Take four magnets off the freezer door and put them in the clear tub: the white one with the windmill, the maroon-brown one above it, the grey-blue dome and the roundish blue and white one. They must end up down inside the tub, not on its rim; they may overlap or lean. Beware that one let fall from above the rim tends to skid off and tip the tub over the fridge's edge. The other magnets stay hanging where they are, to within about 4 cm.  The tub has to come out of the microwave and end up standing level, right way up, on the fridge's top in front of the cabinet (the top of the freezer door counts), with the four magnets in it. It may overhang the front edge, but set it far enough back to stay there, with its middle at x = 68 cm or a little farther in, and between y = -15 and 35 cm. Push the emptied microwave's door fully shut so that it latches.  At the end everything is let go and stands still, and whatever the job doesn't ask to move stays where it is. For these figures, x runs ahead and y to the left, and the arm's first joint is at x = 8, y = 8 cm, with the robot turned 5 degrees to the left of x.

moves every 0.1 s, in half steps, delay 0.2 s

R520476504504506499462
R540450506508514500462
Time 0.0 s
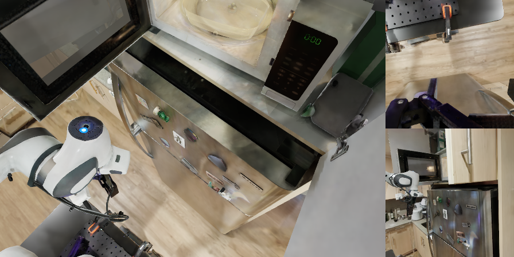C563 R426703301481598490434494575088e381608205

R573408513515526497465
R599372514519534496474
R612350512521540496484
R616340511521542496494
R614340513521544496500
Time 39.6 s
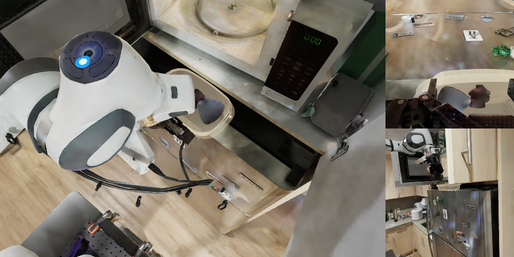C563 R487637319520594526425498566088e395604217

R469686524528496471500
R475676532528498471500
R480664539530500473500
R485648544529502475500
R490638549527502477500
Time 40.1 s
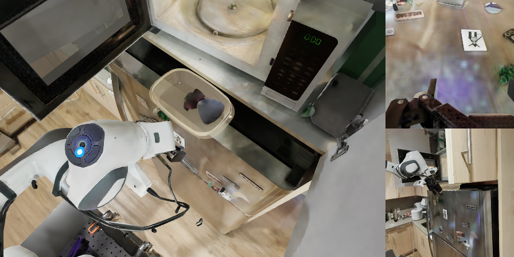C563 R483668324532585542422498563088e388607206

R496626552525502478500
R499622555524502480500
R501600545519502486500
R501580537515502489500
R499548524510500492500
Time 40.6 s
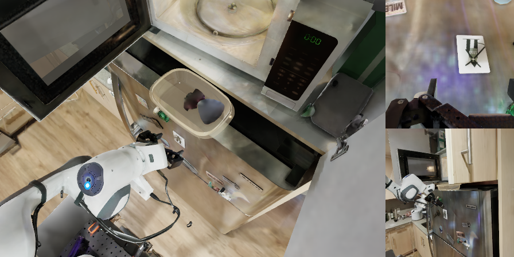C563 R483691332542572555423497563088e393604214

R497522516507500495500
R494506509505500497500
R493496507
R491494506
R491494506
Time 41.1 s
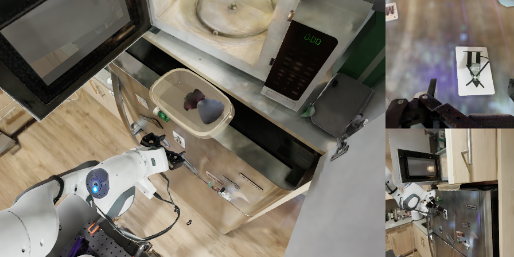C563 R484700335545569557423497564088e399603225

R491498504
R494502501
R495504497
R497506495
R498504498
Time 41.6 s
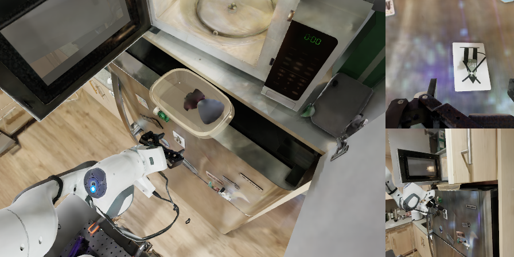C563 R483699337545567559423497564088e398603226

hold
hold
hold
R504520513500500500483
R507540524500500500483
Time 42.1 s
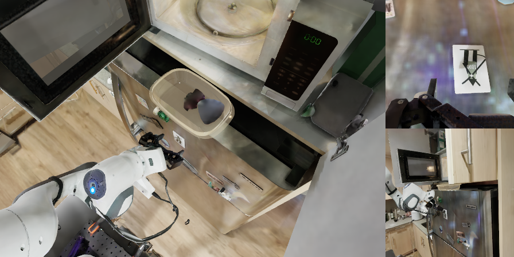C563 R483700336545567559423497564088e398603227

R515556536500500500485
R522566543500500502495
R528556542
R532542541
R530522533
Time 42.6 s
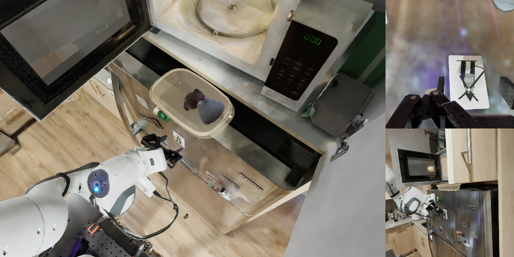C563 R483707339545567559423496563071e402603233

R526510524
R519500516
R516496511
R513496509
R513496507
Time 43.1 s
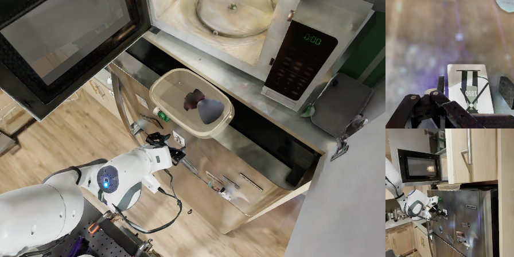C563 R485711343544567559423495564071e408604240

R511498506
R507500506
R504502503
hold
hold
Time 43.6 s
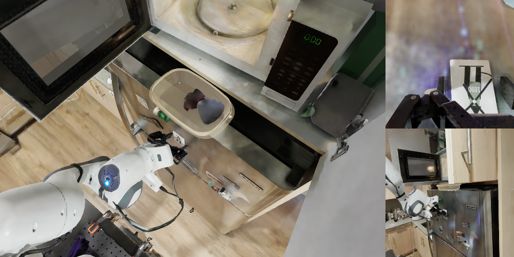C563 R487710344545567559423496563071e409604240

hold
hold
hold
R498500500500500500469
R498500500500500500469
R498500500500500500471
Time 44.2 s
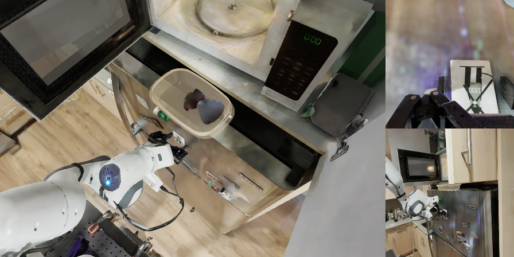C563 R487711344545567559423497563070e409604241

R496500499500500500481
R498500500500500500486
R498500500500500500486
R498500500500500500486
hold
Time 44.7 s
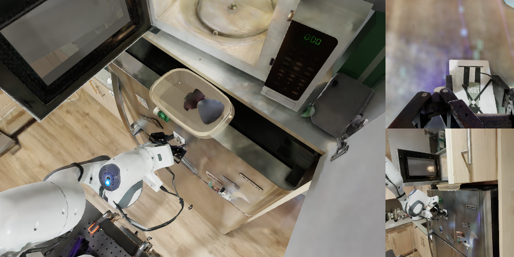C563 R487711344545567559423496563054e409604241

hold
hold
hold
hold
hold
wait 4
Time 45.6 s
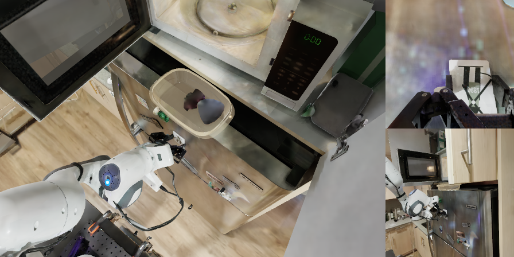C563 R487711344545567559423496563054e409604241

hold
R487480481
R475458464
R457420438498502502490
R442388415495504503490
R441362407493508507490
R446344405490510510490
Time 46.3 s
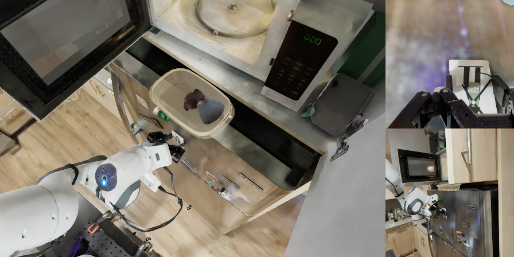C563 R485706342545567558423497563054e404604235

R457336412487512512490
R468334418485514513490
R478330426483516513490
R489328434483516515490
R499328443478516516490
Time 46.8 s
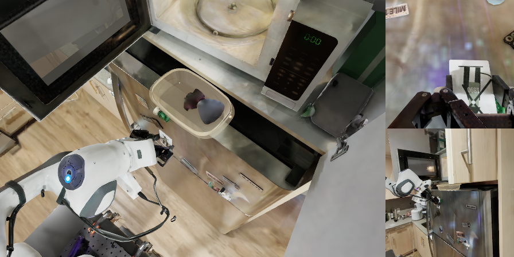C563 R477679328543575550425498567054e381607208

R510330449476516520490
R522338460473514523490
R535346470473512525490
R546366487473510525490
R557380501470506527490
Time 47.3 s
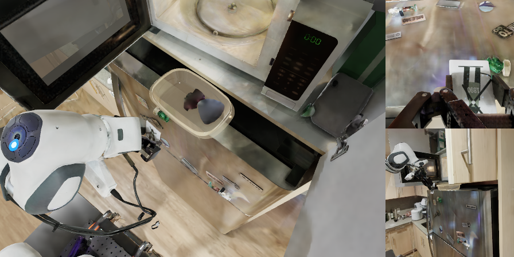C563 R472648318535586537429499570054e375611201

R573406523470502527490
R584424539470500527490
R601450557473500525490
R611468569475500523490
R617488579475500522490
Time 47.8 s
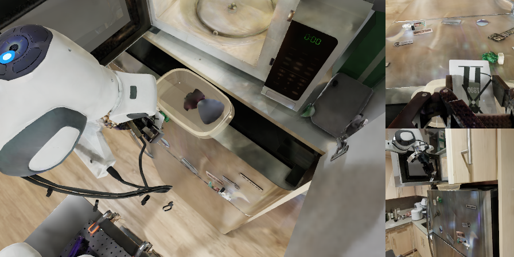C563 R476629317521595522429500570054e388605215

R620498581478500520490
R617518579478502520490
R612532574478502520490
R596558558476504520490
R583578545476504520490
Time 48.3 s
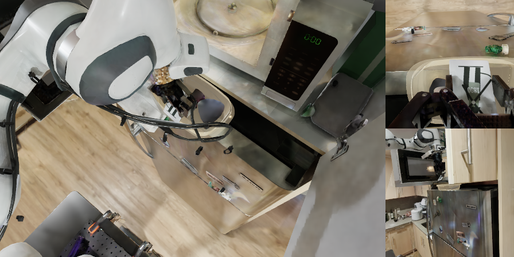C563 R490629330507599509426499567054e411605240

R564582527478504516490
R549578512483506513490
R538556502488506508490
R530538492491508504490
R525516489494508501490
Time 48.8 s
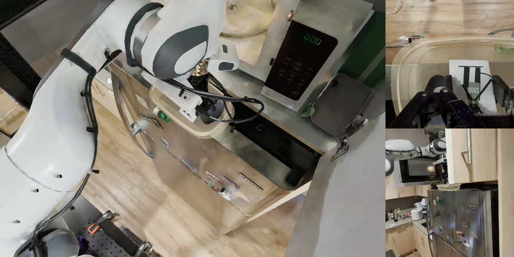C563 R498645338494600495425499566054e427614258

R523504486496508499490
R523498486496508499490
R525498489498508498490
R527500489498508498490
R527502489498508498490
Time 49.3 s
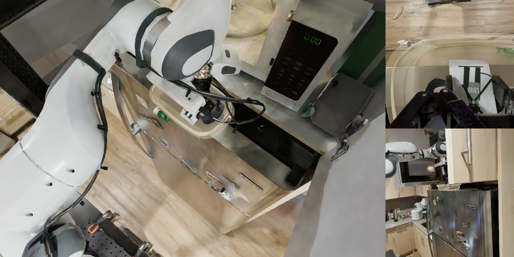C563 R498648338492599493425499566054e429616260

R524502491498508498490
R517502495498506498490
R508500500
hold
hold
